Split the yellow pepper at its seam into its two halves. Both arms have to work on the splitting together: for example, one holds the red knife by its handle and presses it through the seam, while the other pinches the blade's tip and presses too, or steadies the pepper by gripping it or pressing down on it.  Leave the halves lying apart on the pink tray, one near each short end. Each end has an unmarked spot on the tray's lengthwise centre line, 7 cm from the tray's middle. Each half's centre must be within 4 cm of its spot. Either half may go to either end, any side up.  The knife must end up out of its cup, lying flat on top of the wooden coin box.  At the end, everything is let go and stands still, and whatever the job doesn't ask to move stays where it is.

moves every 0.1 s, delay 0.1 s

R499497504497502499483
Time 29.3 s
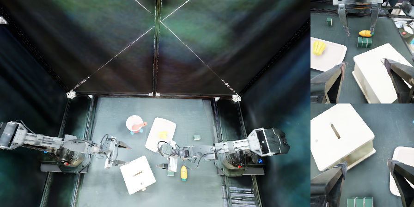C564 R507741289421562497507513599066 L475728289593535490495487401066

R497493508494504498483
R493487516487508496489
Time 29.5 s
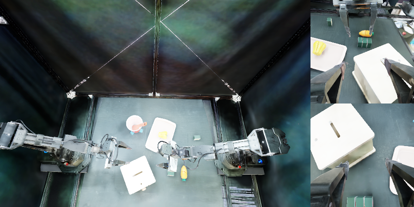C564 R508742289423564496507514599051 L475728289593535490495487401066

R489478524482513495500
R487475528479516494500
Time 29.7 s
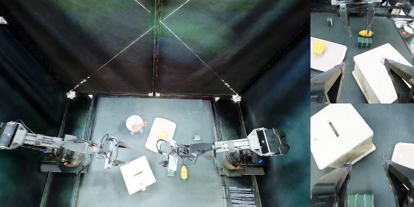C564 R507740292426567495513522597049 L475728289593535490495487401066

R487474527480515495500
R488476527481513495500
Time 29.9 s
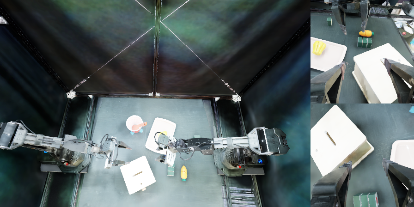C564 R506738295428569494521530593049 L475728289593535490495487401066

R488477528481513494500
R488478528481514494500
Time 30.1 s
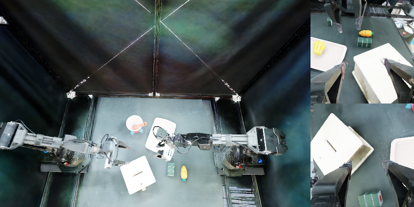C564 R505735299430571491529539587049 L475728289593535490495487401066

R489479529482514494500
R489480528482513495500
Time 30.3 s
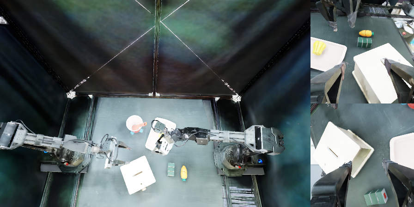C564 R503732304434574488540549577049 L475728289593535490495487401066

R489481529482513495500
R489483529482513495500
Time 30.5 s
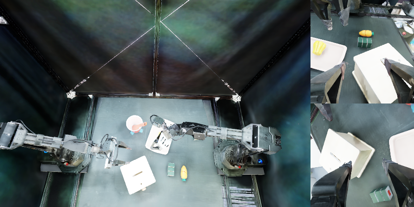C564 R502731308436576485548555568049 L475728289593535490495487401066

R489484529482513494500
R490486530482513494500
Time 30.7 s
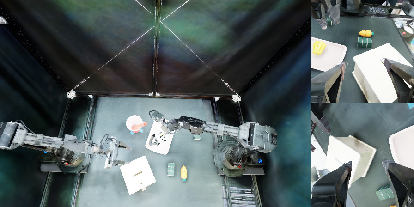C564 R501730312439577481556559558049 L475728289593535490495487401066

R490487530482513495500
R490489530482513495500
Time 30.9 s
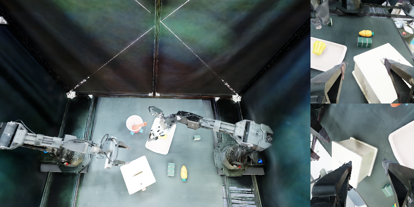C564 R500729316441578477564562546049 L475728289593535490495487401066

R491491531482513495500
R491494530483513495500
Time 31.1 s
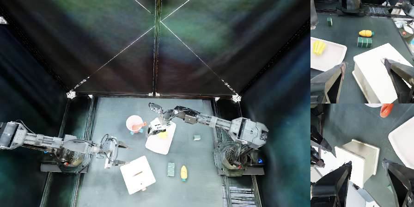C564 R498730320443578473570563534049 L475728289593535490495487401066

R490495531483513495500
R490498530483513495500
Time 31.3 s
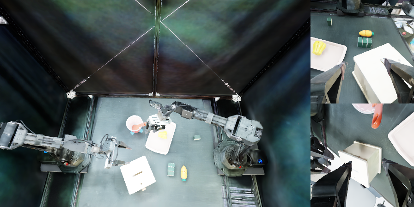C564 R497731324445577469575562522049 L475728289593535490495487401066

R490500530483513496500
R489505529483513496500
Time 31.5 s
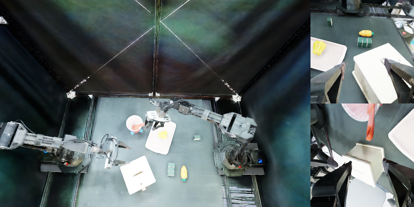C564 R496733328446576465579560509049 L475728289593535490495487401066

R488508528482513495500
R488510524484512496500
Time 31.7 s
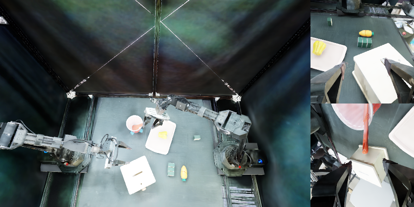C564 R494736332447575460582556496049 L475728290593535490495487401066

R489508519487510497500
R490505516491508499500
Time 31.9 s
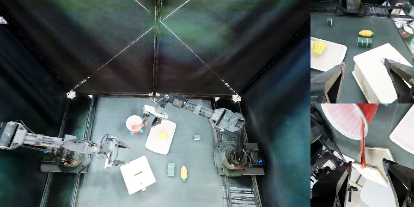C564 R492740334447573457584552486049 L475728290593535490495487401066

R491501513493506500500
R492498508496504501485
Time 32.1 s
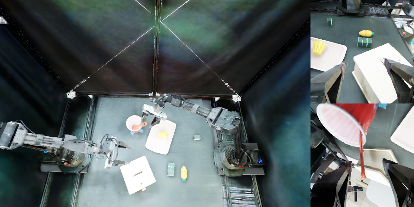C564 R491742335447572455585550481049 L475728290593535490495487401066

R493496506499502502485
R492494504500501503491
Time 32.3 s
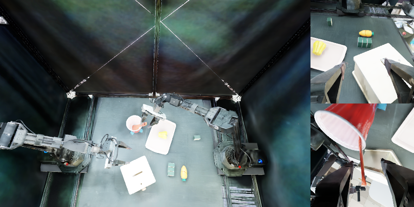C564 R491744335448572455585549479036 L475728290593535490495487401066

R492493502501501503500
R492494501501501503500
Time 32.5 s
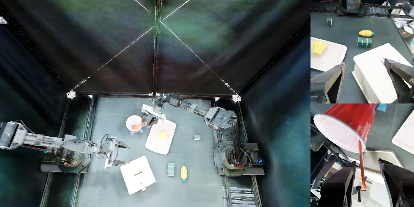C564 R490745336447572455585549478035 L475728290593535490495487401066

R491493499501501503500
R492492499
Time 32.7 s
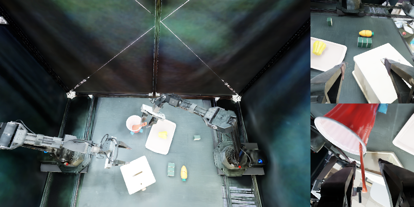C564 R489746335447572455584549478035 L475728290593535490495487401066

R494491499
R495490501
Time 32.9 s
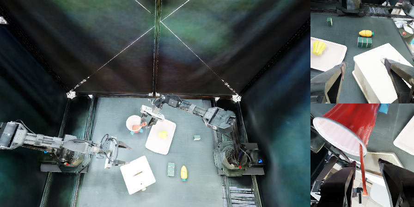C564 R489746335447572455584549478035 L475728290593535490495487401066

R496489502
R496488502
R496488502
R497490502
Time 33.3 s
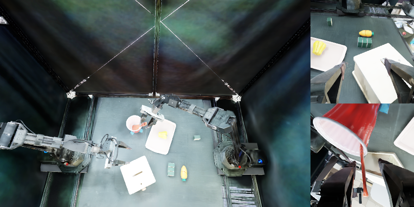C564 R488746335446571455584550478035 L475728290593535490495487401066

R498492501
R499492501
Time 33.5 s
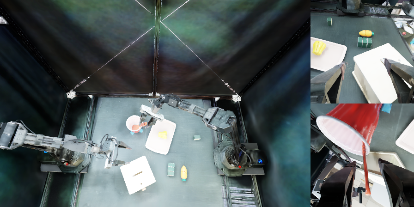C564 R488745335446571455584550478035 L475728290593535490495487401066

R499494501
R500494500
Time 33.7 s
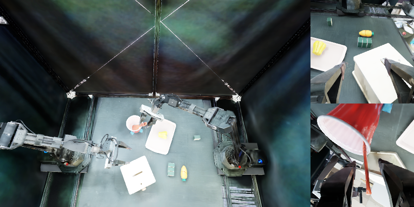C564 R487745335445571455584550478035 L475728290593535490495487401066

R500496500
R501497500
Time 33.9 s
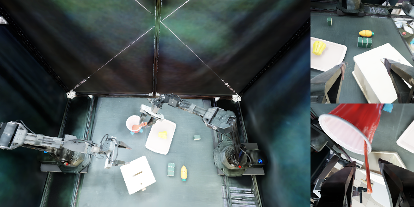C564 R487744335445571456583551478035 L475728290593535490495487401066

hold
hold
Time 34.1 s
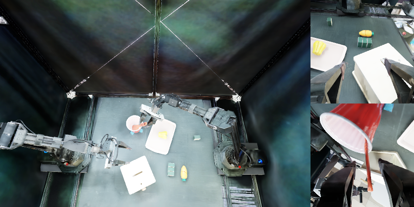C564 R487744335445571456583551478035 L475728290593535490495487401066

hold
hold
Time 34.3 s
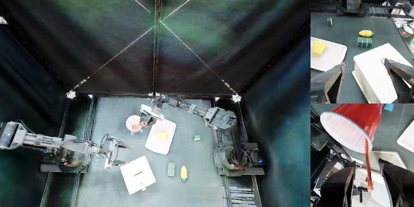C564 R487744335445571456583551478035 L475728290593535490495487401066

hold
R501497500500500500465
R502494499500500500465
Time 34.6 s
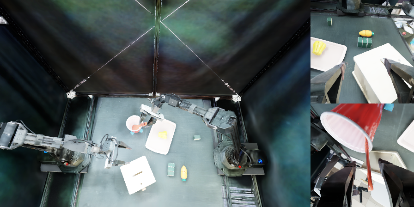C564 R487743335445571456583551478022 L475728290593535490495487401066

R502495499500500499479
R501498500
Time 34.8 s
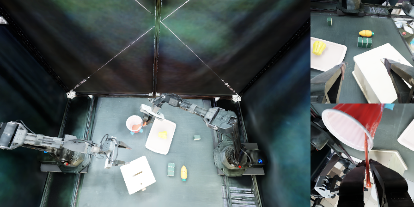C564 R488742335445571456583551478004 L475728290593535490495487401066

R504489501503497500500 L503499501502499502460
R505478501505494500500 L505498502503499505460
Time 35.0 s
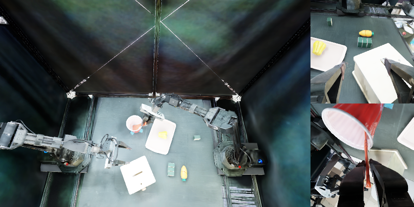C564 R488741335446571456584551479004 L474729290593536491496488401053

R509466499508491501497 L509495504504499507473
R513463498511489501497 L513493506505499508492
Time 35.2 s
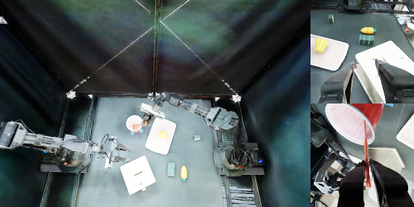C564 R489736335448573456584552485004 L475729290591541493497490401027

R514463498511489502497 L513493508506499508500
R518466496514488503497 L515493512506499509500
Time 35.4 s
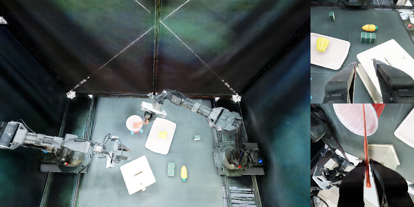C564 R491731335449575457584553492004 L476729291589545494497492400026

R521469493517487503497 L516493517506499510500
R524475491519486504497 L516494520506500511500
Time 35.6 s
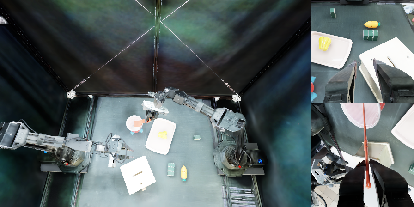C564 R495722335450578462583556506004 L479729293585552496497498400026

R526484488519486503497 L516495520504500511500
R527496490518487503497 L516497520502500510500
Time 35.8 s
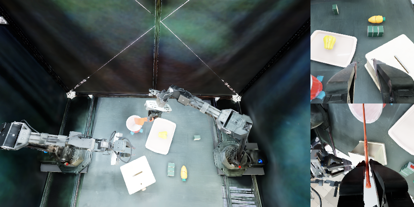C564 R500717334450580467580557520004 L481729297581559498496502400026

R526503492518487503497 L516496519503500509500
R525509493518487503497 L515498520503500509500
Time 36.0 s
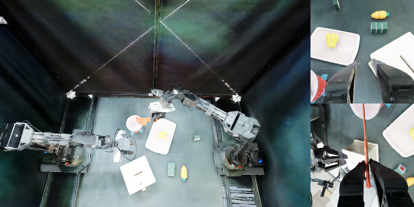C564 R504715332450582472576557532004 L483729300577564498495504400026

R525514494518488503497 L515498520504501508500
R526520495518488503497 L514501521504502508500
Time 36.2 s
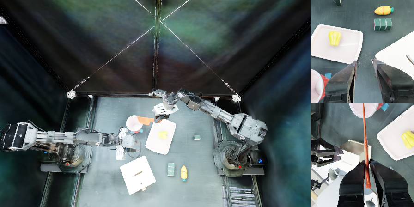C564 R508716332449583478571555545004 L485730303572569499494506400026

R526524495518487502497 L514501520504502508500
R526528496518487502497 L514502520504501508500
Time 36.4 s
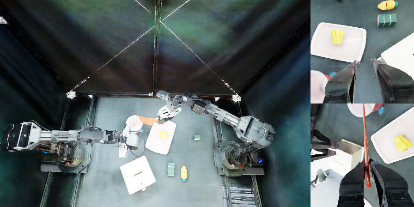C564 R513718332448584484565551556004 L487732306568573500492508401026

R526530496518487502497 L514503519505501508500
R526532496518488502497 L514503520505501507500
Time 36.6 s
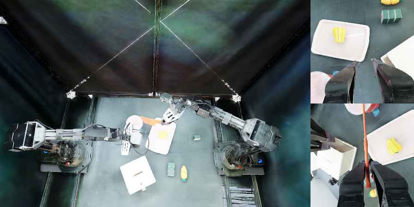C564 R517721331447584489558546567004 L488733309564577501490510401026

R526534496518488502497 L514504520505501507500
R526536495517488502497 L514506520505501508500
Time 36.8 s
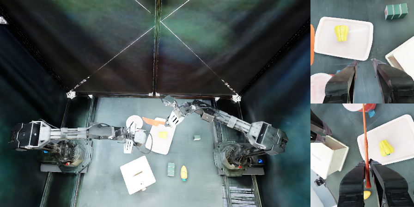C564 R522724331445583495552539576004 L490735311559580503489512401026

R526537495517487502497 L514506520505502508500
R527539495517487502497 L513507519505502507500
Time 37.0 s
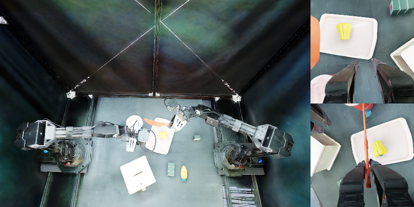C564 R526728330442582500544531584004 L492738314554584504486514402026

R526540494517488502496 L513508520505501507500
R525539494515489501497 L512507518505501506500
